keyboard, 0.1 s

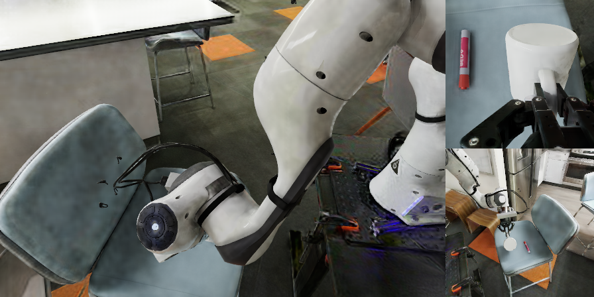R -19 643 387, 19 83 52, 96 -4 -28, 18. Camera 759, 2 68 73, 100 -3 0

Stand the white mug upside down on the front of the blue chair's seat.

> a3 f7 s9 i3 l1 x18
